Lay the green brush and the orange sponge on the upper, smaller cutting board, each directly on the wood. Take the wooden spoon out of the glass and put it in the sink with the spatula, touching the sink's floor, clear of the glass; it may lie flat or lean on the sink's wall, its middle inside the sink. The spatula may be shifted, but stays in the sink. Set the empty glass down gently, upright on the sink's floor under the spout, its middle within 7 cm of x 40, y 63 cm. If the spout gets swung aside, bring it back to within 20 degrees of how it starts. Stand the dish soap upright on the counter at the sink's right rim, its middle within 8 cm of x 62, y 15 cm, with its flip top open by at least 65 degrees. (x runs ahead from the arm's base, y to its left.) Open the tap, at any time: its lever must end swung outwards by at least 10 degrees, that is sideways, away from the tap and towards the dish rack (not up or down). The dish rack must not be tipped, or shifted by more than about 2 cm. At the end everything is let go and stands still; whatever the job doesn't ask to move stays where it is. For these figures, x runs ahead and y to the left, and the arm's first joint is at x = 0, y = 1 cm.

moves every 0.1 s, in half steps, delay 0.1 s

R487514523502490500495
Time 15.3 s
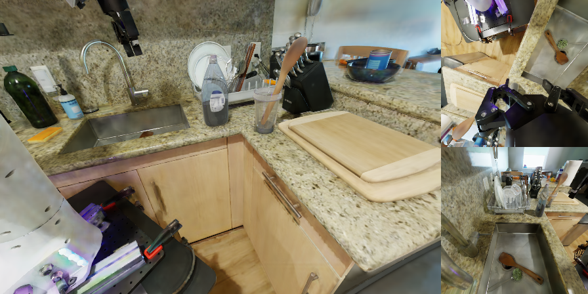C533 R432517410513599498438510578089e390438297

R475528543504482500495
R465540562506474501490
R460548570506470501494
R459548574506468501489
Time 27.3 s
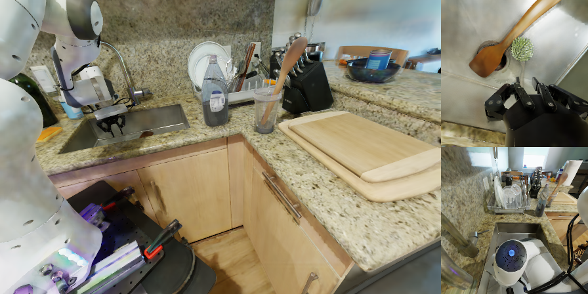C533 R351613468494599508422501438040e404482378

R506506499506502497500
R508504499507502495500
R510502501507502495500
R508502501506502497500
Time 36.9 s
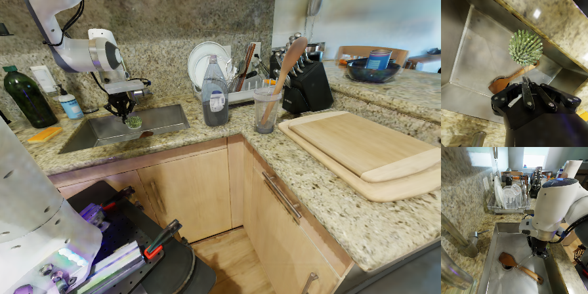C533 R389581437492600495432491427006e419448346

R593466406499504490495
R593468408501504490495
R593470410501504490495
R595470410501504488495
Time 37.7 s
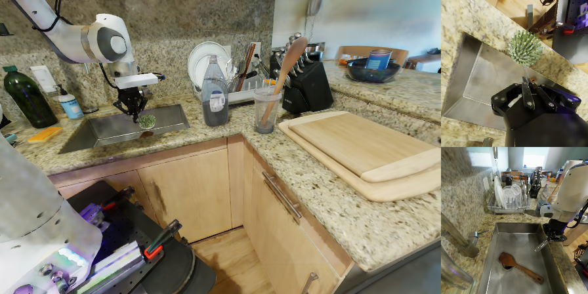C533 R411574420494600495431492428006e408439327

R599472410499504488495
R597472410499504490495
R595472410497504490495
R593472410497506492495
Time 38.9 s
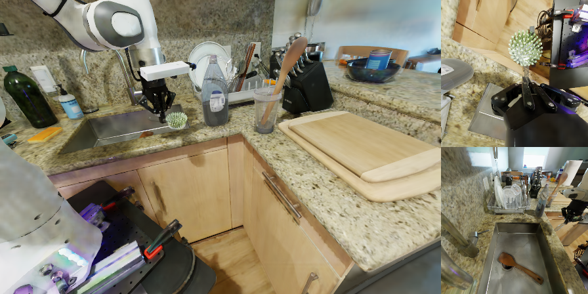C533 R448564394500600496429497430006e395437310

R584476413497504494495
R586476413495504493495
R586478413495504493495
R586478415499504494495
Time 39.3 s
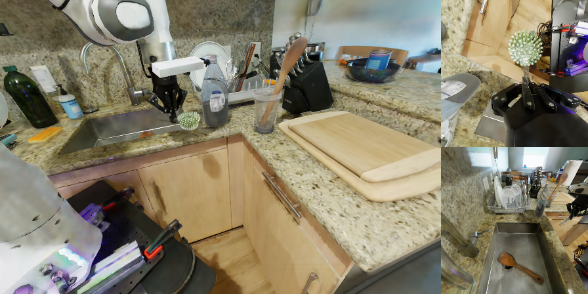C533 R461561386501600496428498431006e394437308

R584478417500504496495
R582478419502504496495
R584478419504504496495
R583478421506504497495
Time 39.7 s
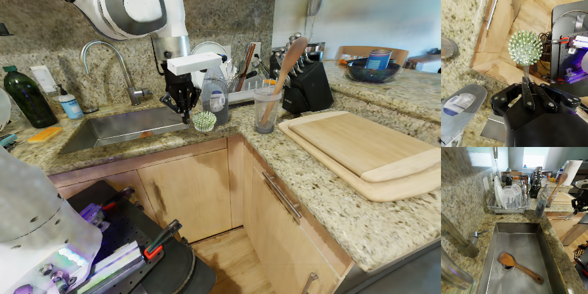C533 R473559377501600499427500432006e395437306

R583478425508504497495
R586478429508504497495
R588478433508504497495
R588480437508504499495
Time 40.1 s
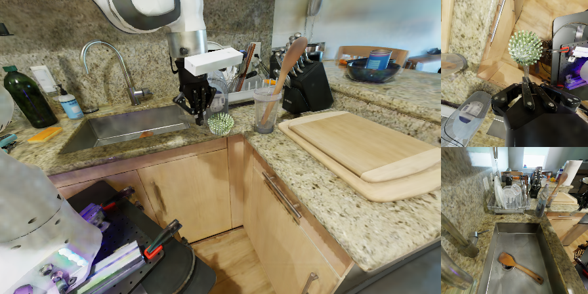C533 R485556368500600504426503433006e397436305

R589482440508506499495
R591486442510506501495
R591488444510506501495
R592490448510504503495
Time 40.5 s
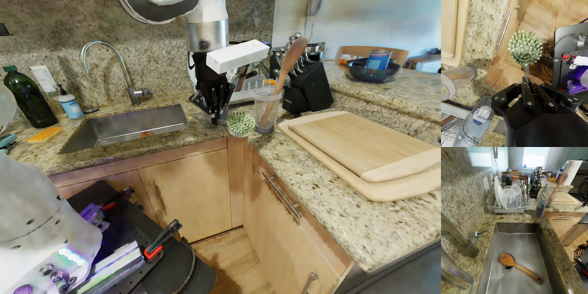C533 R497552360501600508425507434006e401436305

R594492454512504503495
R593494458512506503495
R595496460511506505495
R597498465513506506495
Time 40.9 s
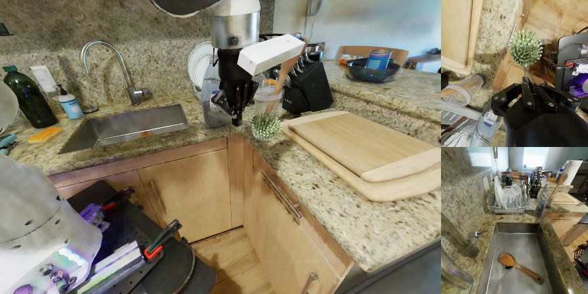C533 R511551354501599514424510435006e408436306

R596500467513504506495
R598502471511504507495
R599506475511504507495
R599506481509504507495
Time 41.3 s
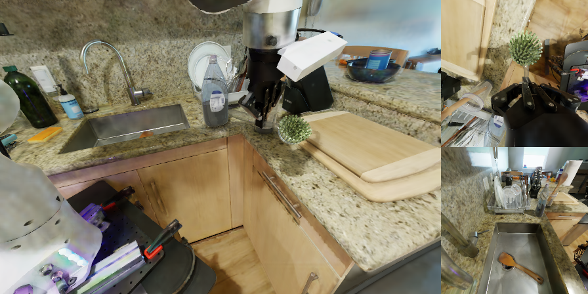C533 R525550350501598520423514437006e418437309

R600512487508502505495
R601514493506500505495
R601516495
R602520501504498502495
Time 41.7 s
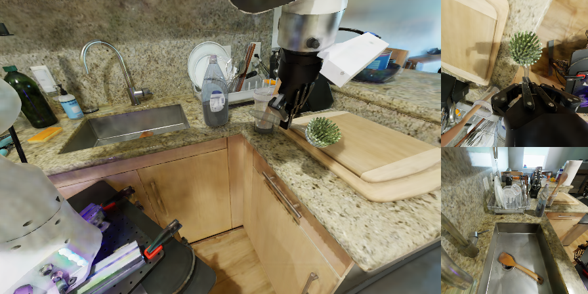C533 R539552349501597523424516437006e430440312

R604524508
R602526509
R601528515502498502495
R600530521
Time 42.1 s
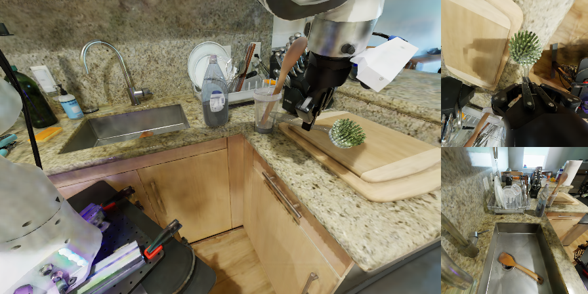C533 R553555351502597523425517436006e442446317

R598530525
R598532527504500502495
R599532529506498503495
R599532529506498503495
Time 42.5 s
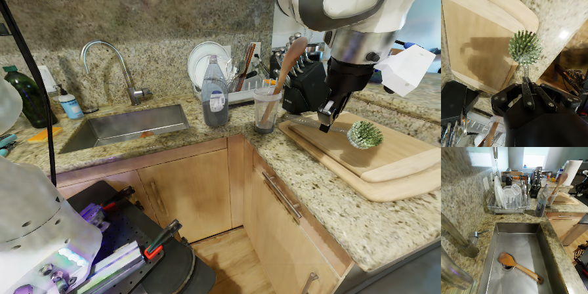C533 R566559355502597523426517435006e453454321

R599532529506498503495
R601534529506500503495
R601534529506500503495
R595540529506500503495
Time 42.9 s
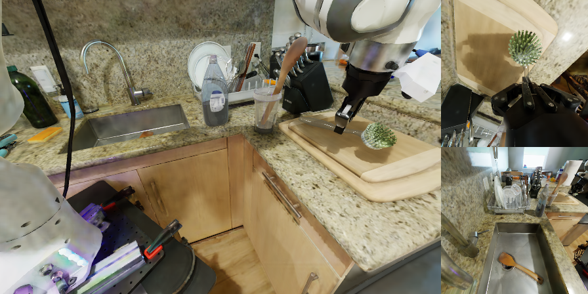C533 R578564360502597523428518433006e464464323

R588542524506502503495
R576542521506502503495
R559532513506504503495
R544528507506506503495
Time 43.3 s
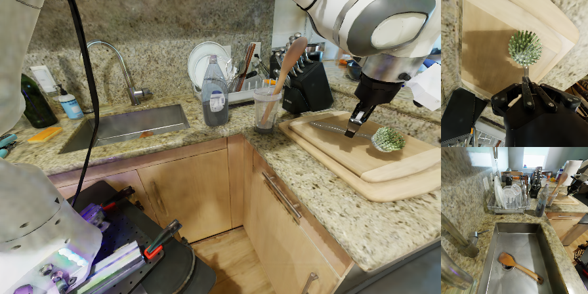C533 R588571363503597524430519431006e472475325

R532524504506506503495
R524522503506506505495
R518518500504506504495
R512516499504506504495
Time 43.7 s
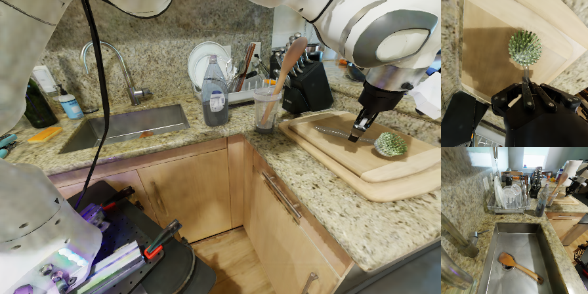C533 R592575364503597524430519431006e475481326

R510516497504508504495
R506516497504508504495
R507516495504508504495
R507514495506508503495
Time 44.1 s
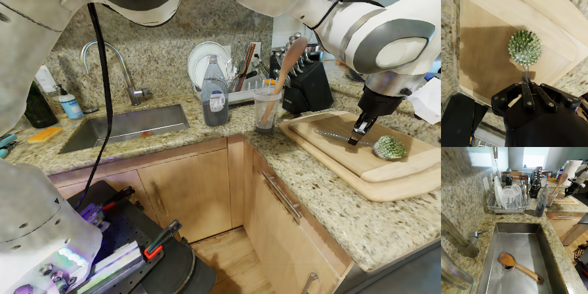C533 R592578365502597524430518431006e477483326

R507508495506508503537
R507504495506508503537
R508500497504508502535
R508498497504508500526
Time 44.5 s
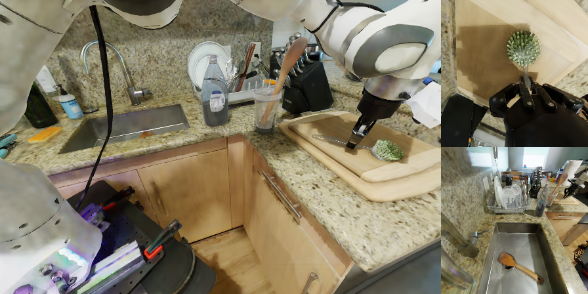C533 R592579364502597524430518431026e477484326

R506500497504508502517
R506500497504508502508
R506500497504506502500
R504502496
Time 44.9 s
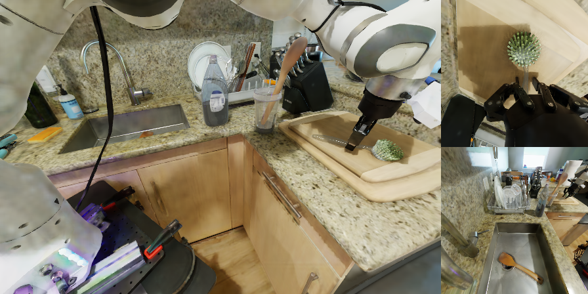C533 R593579364502597525428519433043e477484325

hold
hold
R496500502
R496498504
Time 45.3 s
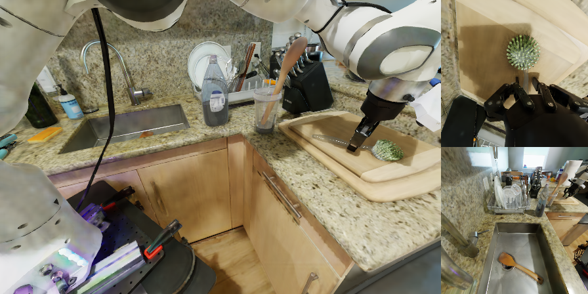C533 R594579364502597526427519434043e478485324

R496498502
hold
hold
hold
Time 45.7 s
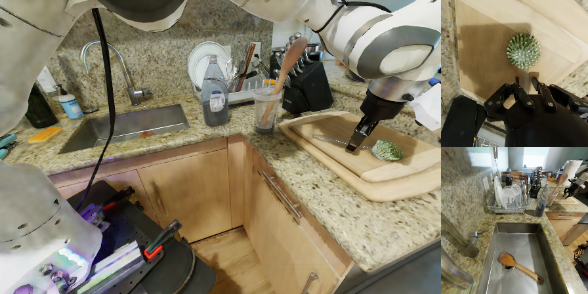C533 R593579364501597526427519434043e478484324

hold
R499472492
R498444484
R488422483500502500500
R478408479500506500500
R466416484506520505500
R455432489509534509500
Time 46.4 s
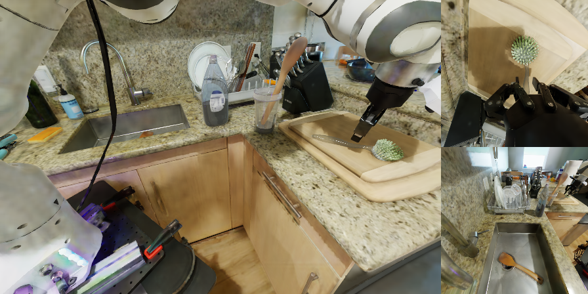C533 R594567364503596527426520436043e476480323

R440446495515542514500
R434454499516548516500
R430454500517550514500
R430454500517552514500
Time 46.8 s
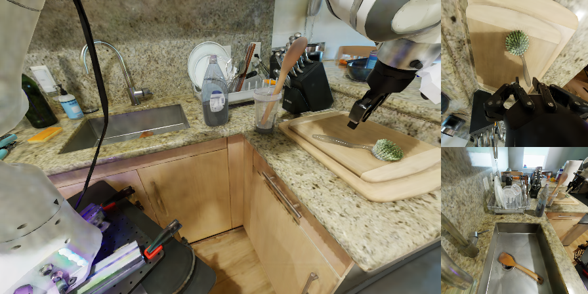C533 R589560365502594534412518455043e471472322

R427452502517552512500
R425452504517552512500
R423454507517552512500
R420456509515552512500
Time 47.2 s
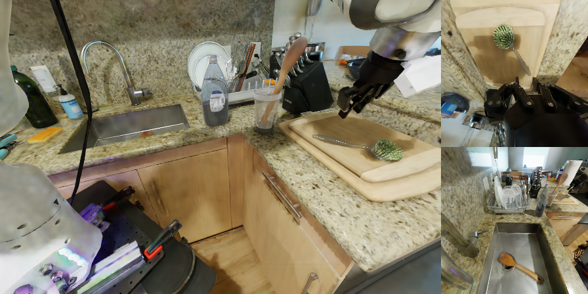C533 R582552367505590542403514480043e464463320

R420460509515554512500
R420464511515554512500
R420468511515554512500
R420470511515554512500
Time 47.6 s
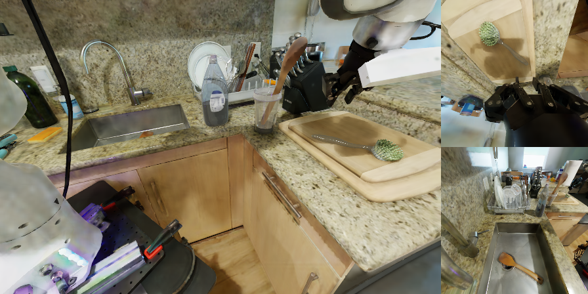C533 R575546372510587548400508506043e455455320

R416470517515554512500
R411468522517552512500
R404470529517552512500
R402474533519552512500
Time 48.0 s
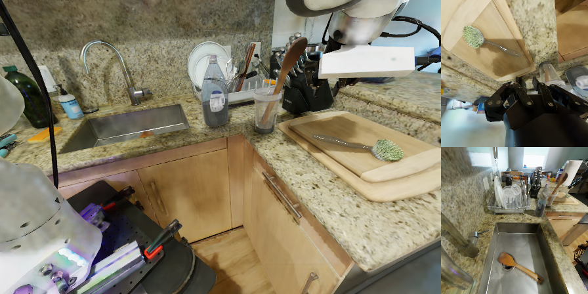C533 R567541378516583553405498531043e446448319

R399480535517552514500
R399486537517550514500
R403490535517550514506
R410492530517548512506
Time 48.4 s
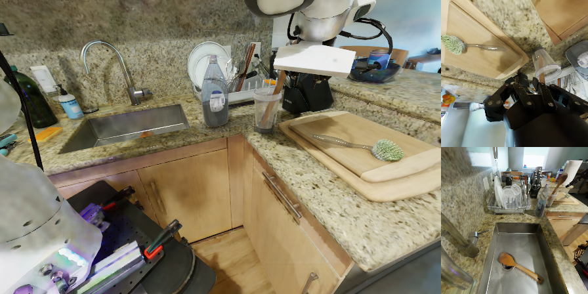C533 R556538388522579558416486552044e437444319

R428498512511538509505
R437498505509536507500
R446500500509534507500
R450500498509534507500
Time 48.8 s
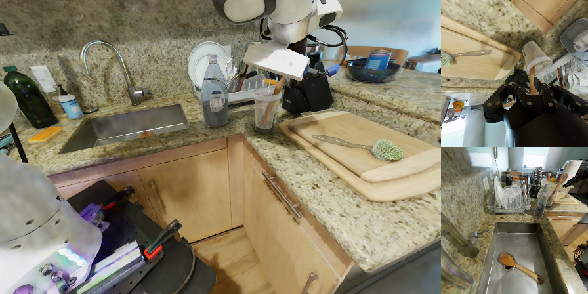C533 R548536394528575559427476564049e431441319

R459502491504524504500
R463504490502518504500
R467504488502514502500
R471504489502512502500
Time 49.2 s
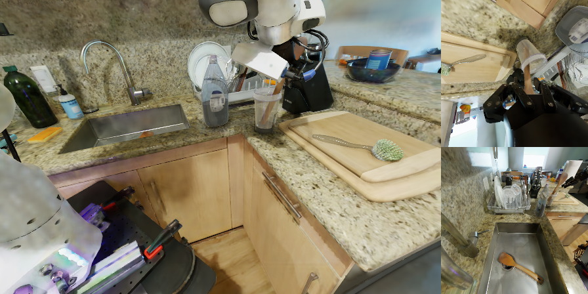C533 R544536397530574560434471569049e428440319

R471504489500510502500
R471504489500510502500
R471504491500510502500
R473504489500510502500
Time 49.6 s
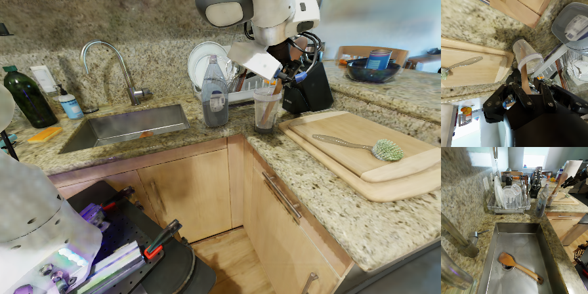C533 R543536399529574561436467570049e427440319

R476506485498508500500
R480506480496506498500
R483506476496506498500
R485504474496506498500
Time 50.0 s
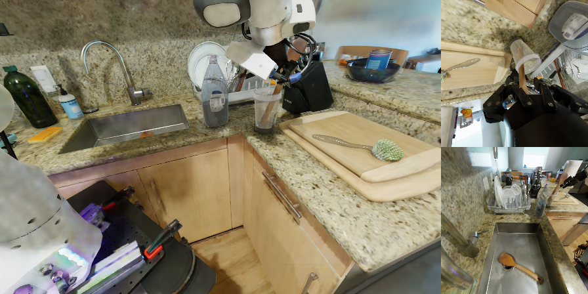C533 R541536400529574561437466570049e427440319

R485504474496506498500
R485504474496504496500
R484504478
R486502484
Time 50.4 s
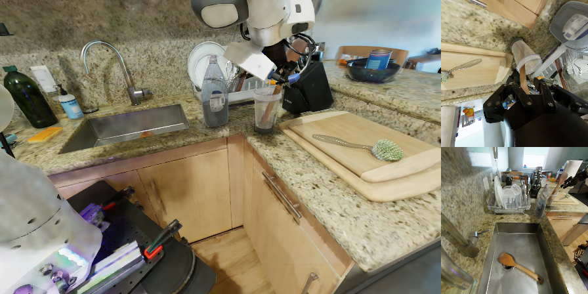C533 R541536398531574560439467572049e426440318

R491502491
R496500498
R502502500
R506502503
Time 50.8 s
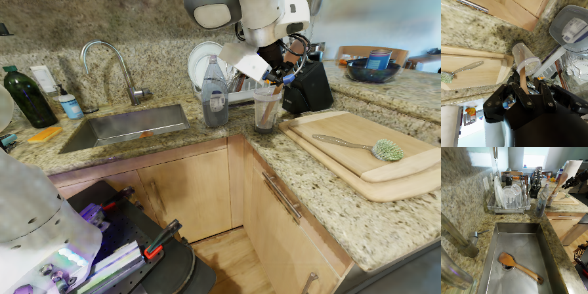C533 R539536397531574559439468572049e424439317

R506502503
R506502503
R506502503
R506502503
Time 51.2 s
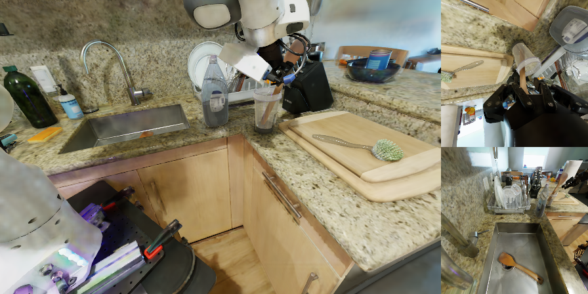C533 R539536397531574559438468572049e424439317

R506502503
R506502503
R506502503
R506502503
R506500503
R506500503
R506498503
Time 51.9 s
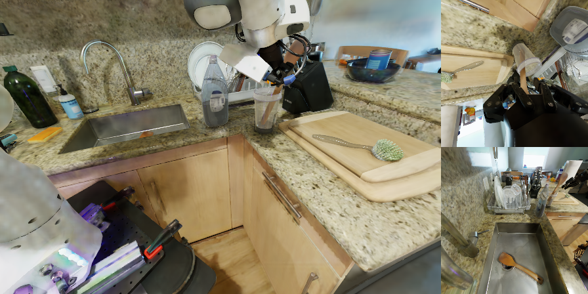C533 R539537397531574559438468572049e424439318

R504498502
hold
hold
hold
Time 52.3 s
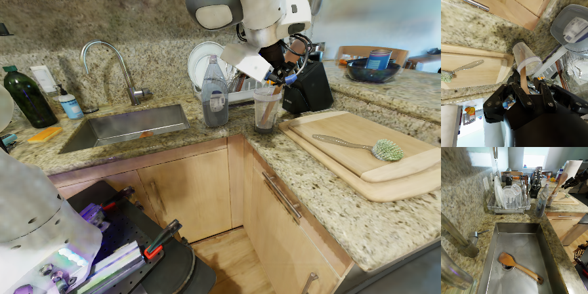C533 R540536397531574559438468572049e425440318

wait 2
R512506515500502502500
R524512533500504502500
R535518544498506502500
R543522551498508502500
R541522545498508502500
R538520538498506502500
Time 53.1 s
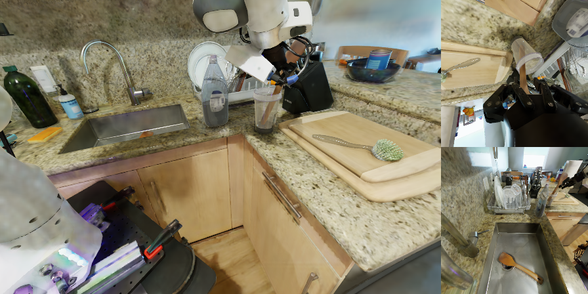C533 R544539404532574559439468573049e430441321

R537516530
R535512526
R526506519498504500460
R517504512498504500460
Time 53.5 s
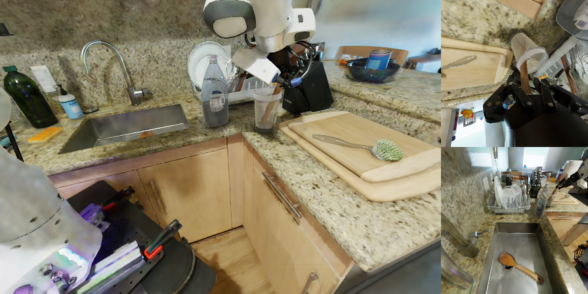C533 R548541407532574559440468573046e434444325

R509502507498504500460
R504500504498504500464
R502498502498504502473
R502498502498504502476
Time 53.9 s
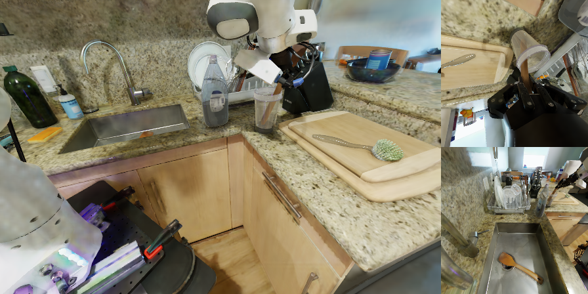C533 R549541408532574559440468573025e435444325

R502498502498502500476
R502500500498502500476
hold
hold
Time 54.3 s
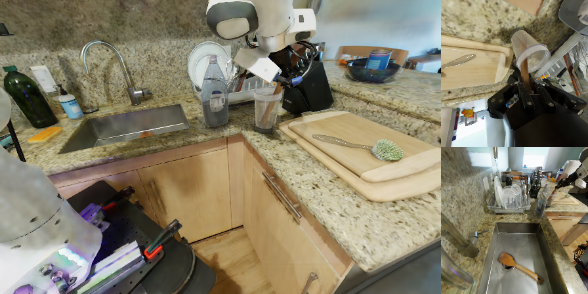C533 R549541409533575558441469575025e435444326

hold
hold
R500478496
R498458496
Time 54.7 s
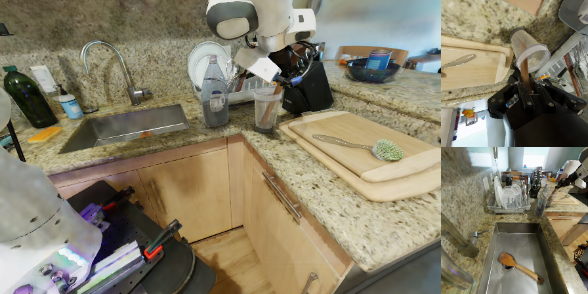C533 R549541409533575557441469575025e435444325

R498436496
R493422493
R489412489
R488408485
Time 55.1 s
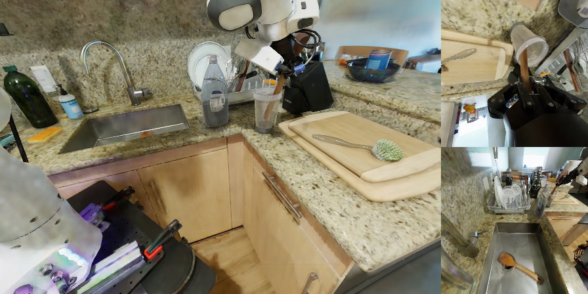C533 R551532409535575557442470576025e433443324

R486406482502496504490
R486406482502496504490
R486408484501496506490
R486408484501496506490
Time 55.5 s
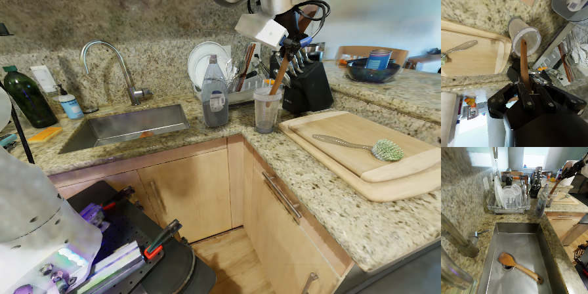C533 R552519408535574557441470575025e429441321

R486410484501498506490
R488410485
R488410485
R488410485
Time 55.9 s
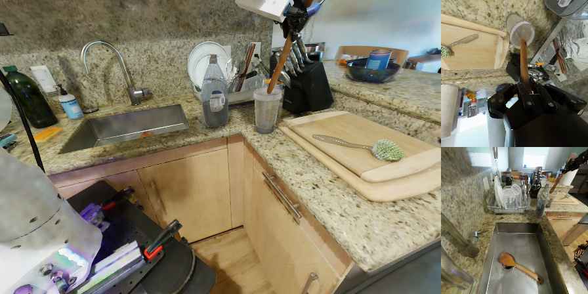C533 R552506407535574557442470575025e426440318

R487436487500496504490
R485462488500496504490
R485486490499496506490
R485498492499496506490
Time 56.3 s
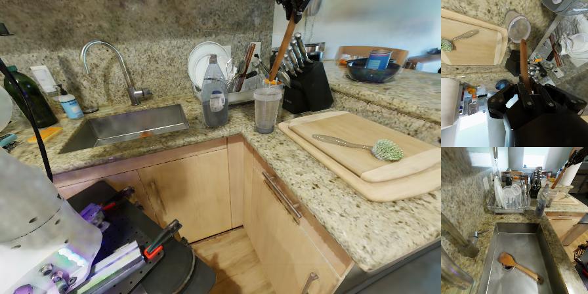C533 R552498406535573558441469575025e424439317

R487500492499498506490
R487498492499498506490
R489496493
R491494495
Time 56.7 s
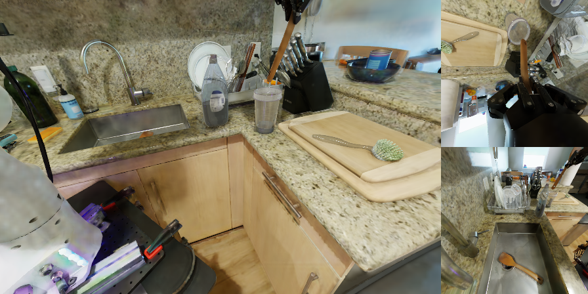C533 R551498406533575558441468575025e424439316

R492494499
R496496502
R498500504
R498502504
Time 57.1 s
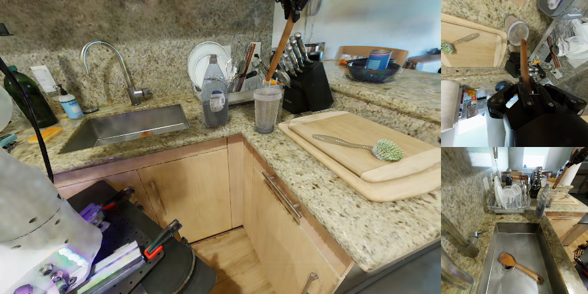C533 R550497405533575558441468574025e423439316

R500504504
R500504502
hold
hold
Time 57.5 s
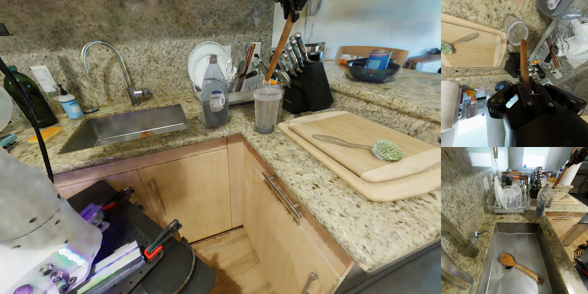C533 R550497405533575558441468574025e423439316

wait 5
R473502507494492499490
R444502514488484499490
R417500519484478498490
R399496519482476500490
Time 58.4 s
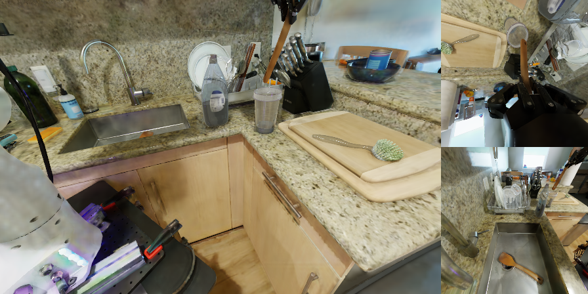C533 R546499407530577556437472573025e422438316

R390492516482474500490
R388490514482474500490
R388492514482476500490
R390496514482476500490
